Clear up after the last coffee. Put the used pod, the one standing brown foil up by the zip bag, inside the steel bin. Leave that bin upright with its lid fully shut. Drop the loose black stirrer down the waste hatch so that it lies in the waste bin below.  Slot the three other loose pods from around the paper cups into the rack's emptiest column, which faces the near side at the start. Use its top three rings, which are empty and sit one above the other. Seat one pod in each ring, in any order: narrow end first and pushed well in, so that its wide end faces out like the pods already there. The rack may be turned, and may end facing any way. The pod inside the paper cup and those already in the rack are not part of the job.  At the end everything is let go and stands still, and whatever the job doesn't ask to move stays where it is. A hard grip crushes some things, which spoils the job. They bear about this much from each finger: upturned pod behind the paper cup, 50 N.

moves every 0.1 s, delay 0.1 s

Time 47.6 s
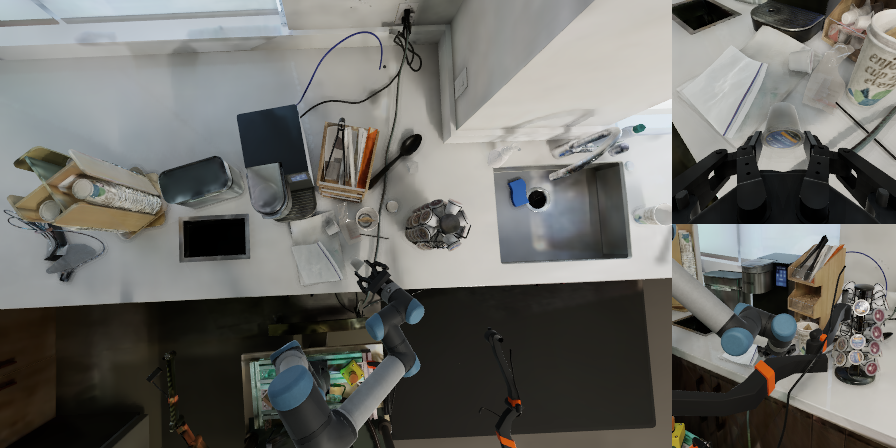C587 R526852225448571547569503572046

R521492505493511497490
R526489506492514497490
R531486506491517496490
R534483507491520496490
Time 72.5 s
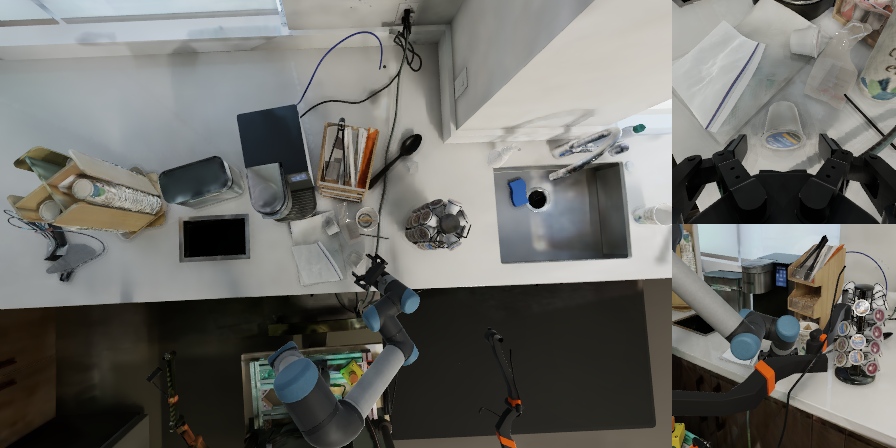C587 R523860228449576541564502577078

R500500500500500500460
R500500500500500500460
R500500500500500500460
R500500500500500500460
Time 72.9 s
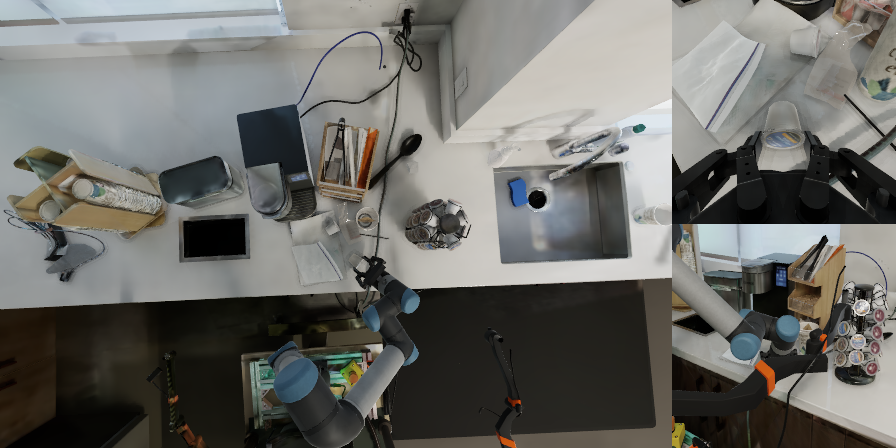C587 R523860228449576541564502577047

R500496499500500500460
R500492498500500500460
R501488498
R502487498
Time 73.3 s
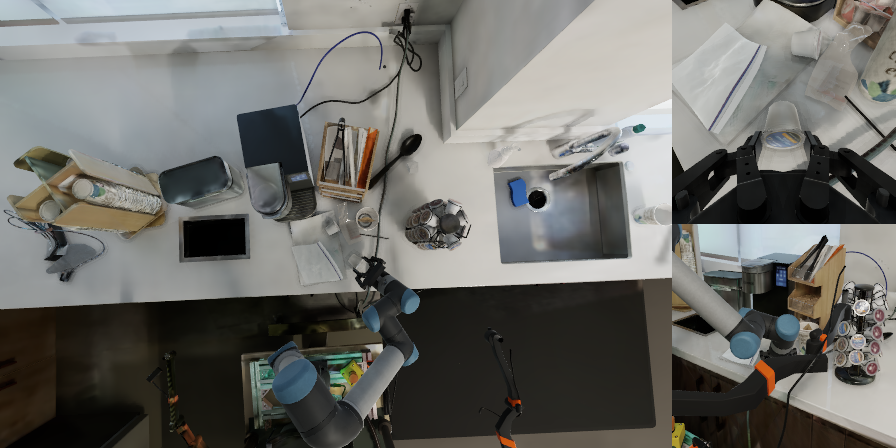C587 R523859228448576540564503577047

R502486498
R502486498
R503486498
R503485498
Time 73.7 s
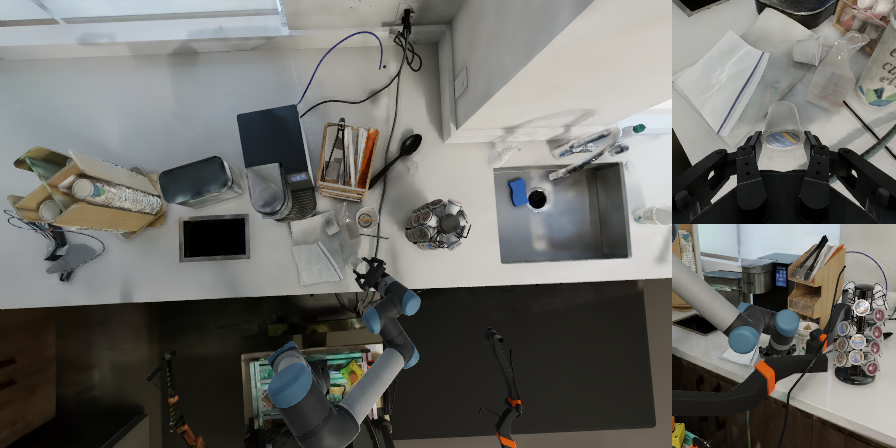C587 R523855227448575540564503577047

R503490498
R503494499
R503498500
R502498500
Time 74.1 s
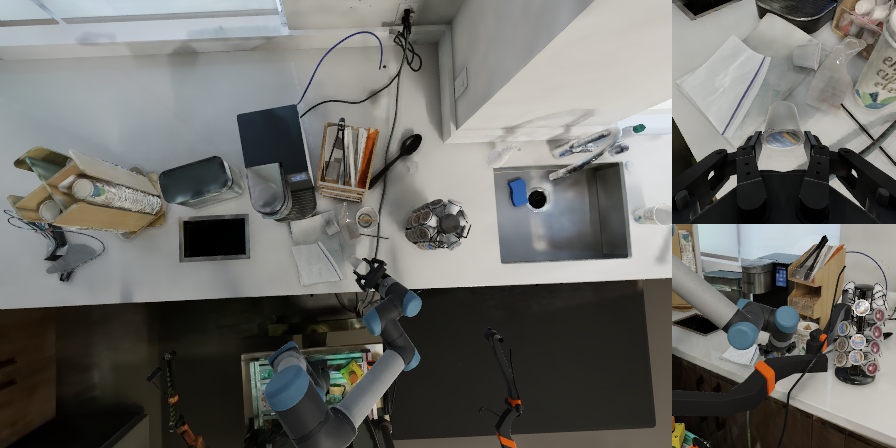C587 R523852227448576540564503577047

R502498500
R502498500
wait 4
R502499501
R506496502499503499490
R513492503497507499490
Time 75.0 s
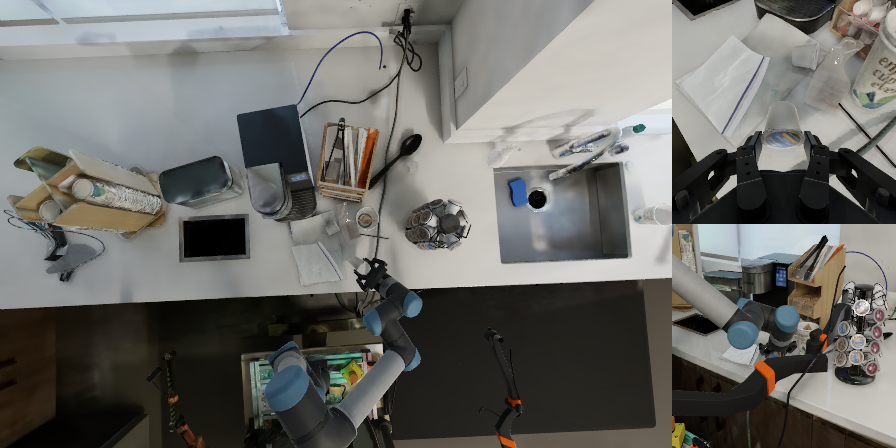C587 R524851227449576541564502576047

R520488504494511498490
R527484506493513497490
R532480507492516496490
R537475508492519496490
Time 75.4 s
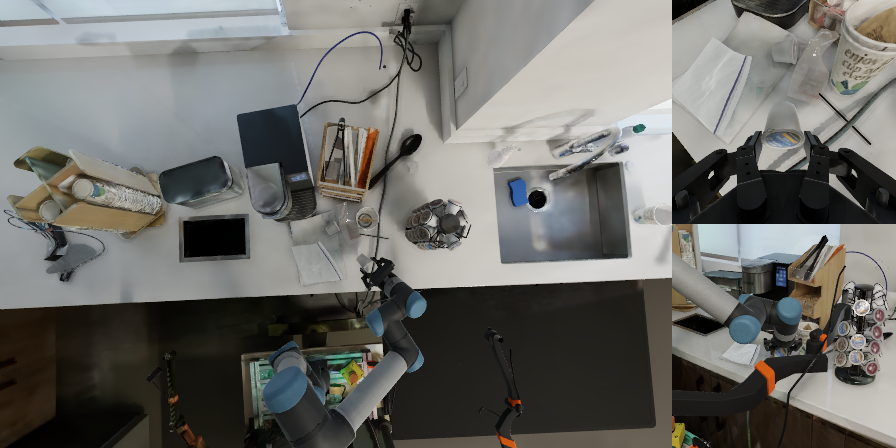C587 R533846229458581542576506565047

R541470507492523496490
R543466508493525496490
R544462507494527496490
R545458507495528496490
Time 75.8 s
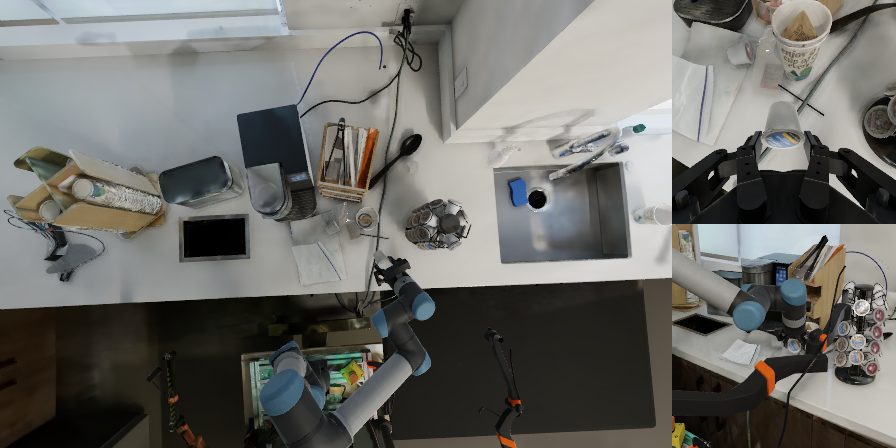C587 R548835231475586544592507539047

R545455505497529496490
R543453504499529496490
R541453503500529497490
R538453502501528497490
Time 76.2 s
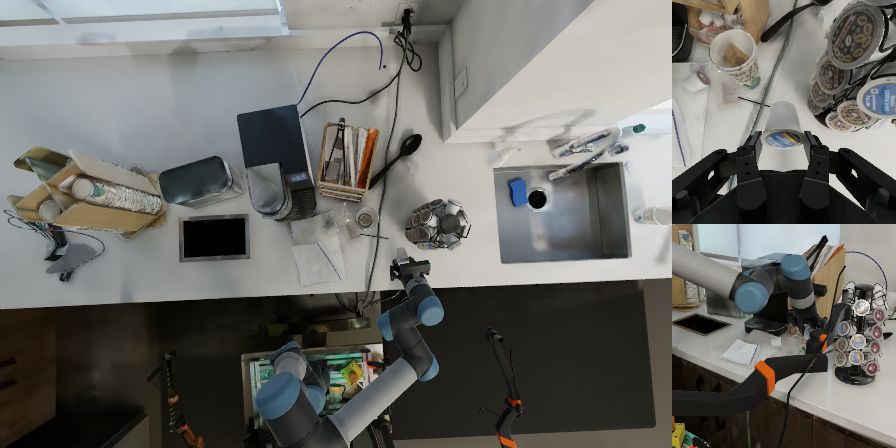C587 R563818233496588547600503504047

R534455501502526498490
R529457500503523498490
R525462499504520498490
R520468499504517498490
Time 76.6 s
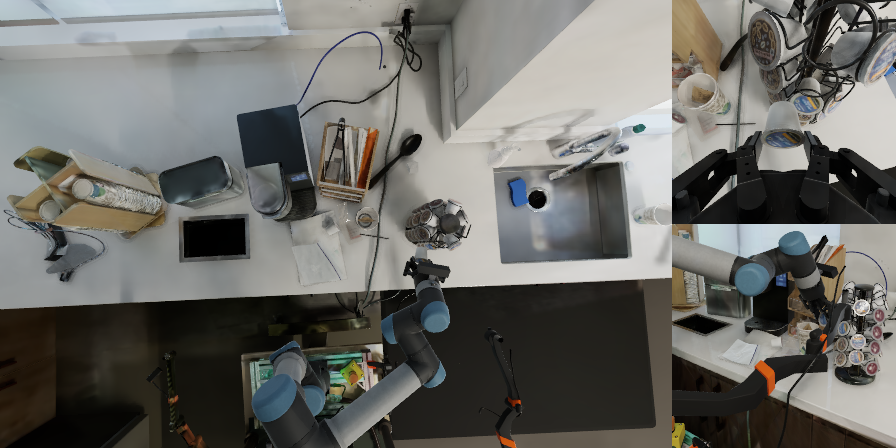C587 R575803233512587548597501475047

R515476499503513499490
R509484500502508500490
R504493500501503500490
hold
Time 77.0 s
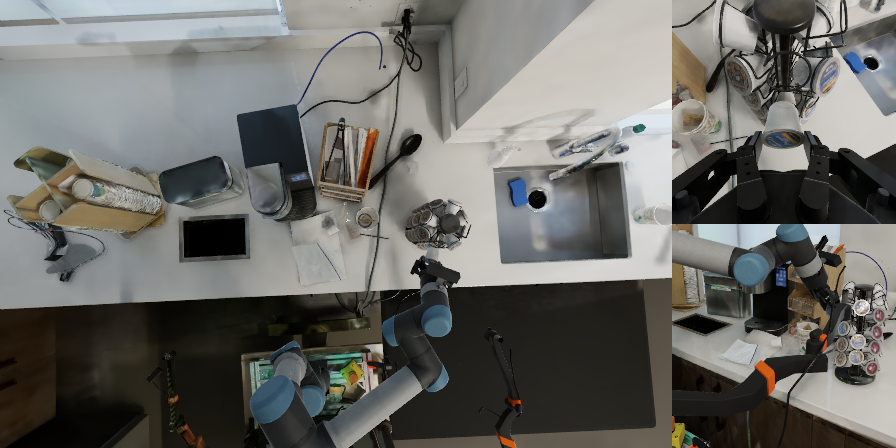C587 R578796233519585549593501463047

hold
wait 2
R505505511500502500490
R514515533499505500490
R517520543499506500490
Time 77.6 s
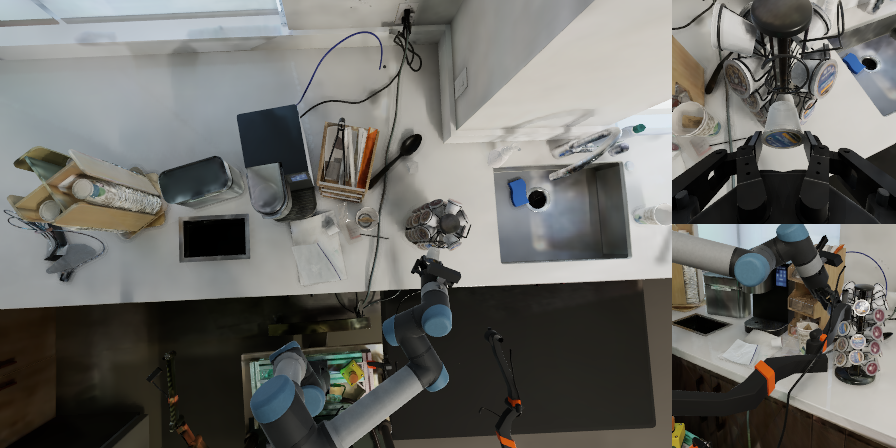C587 R581798236520585549592501461047

R511515530499503500490
R502507510
R499502502
R499502502
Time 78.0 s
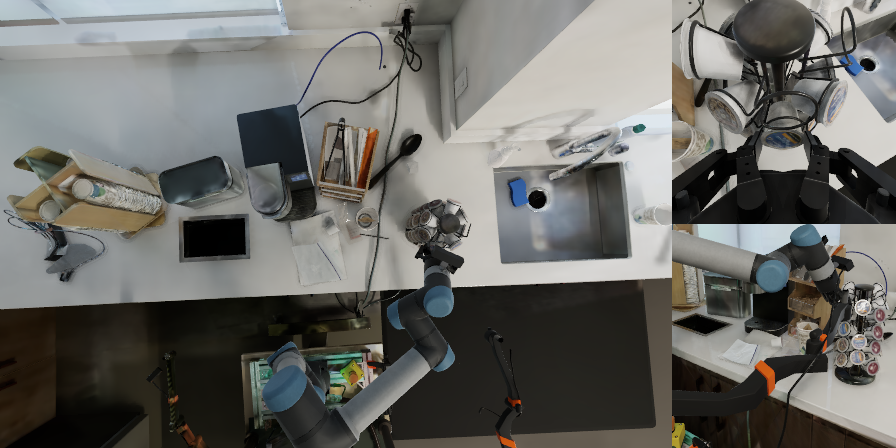C587 R584801243522585548591500458047

R499502501
R498502501
R499502501
R499502501
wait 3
R499501500500500500518
R499501500500500500518
R497502496500500500518
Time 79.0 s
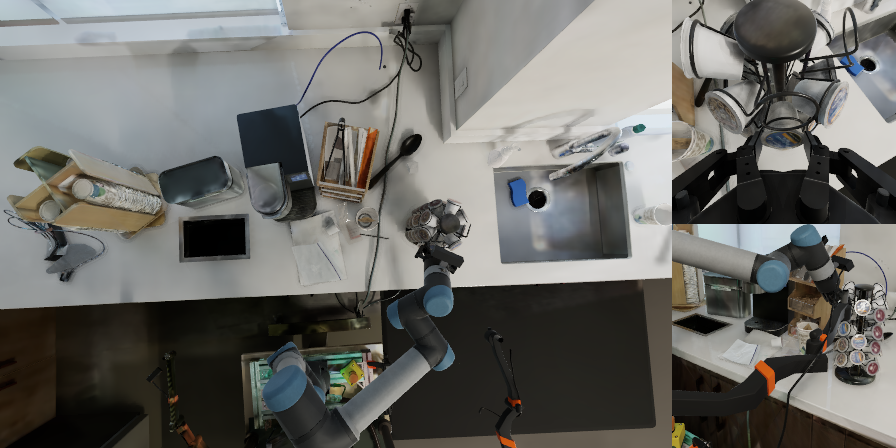C587 R583801244522585548591500459052

R496502492500500501512
R495502489
R495500488
R497499491
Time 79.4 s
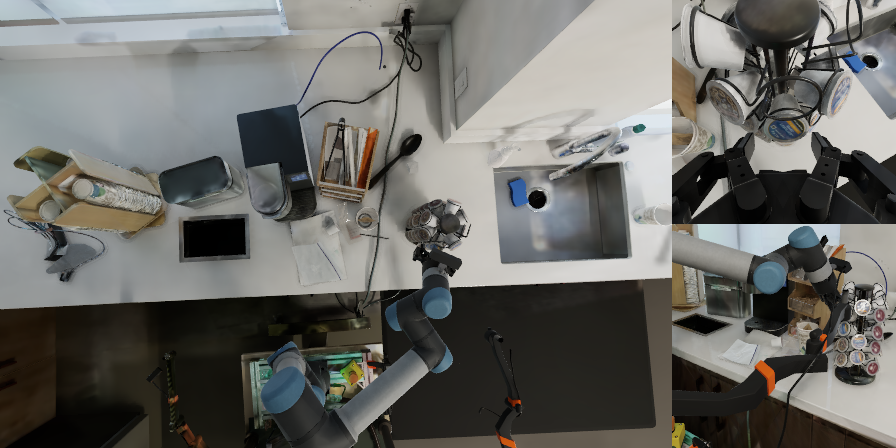C587 R581803241520586547591501459064

R499498495
R497497500
R493497502
R489498504
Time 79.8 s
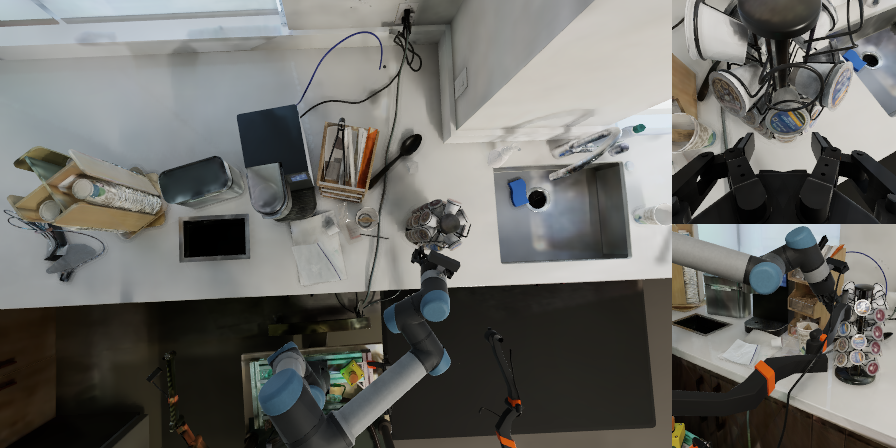C587 R580802241521586547591501459064

R488499505
R487499505
R487498505
R489499507
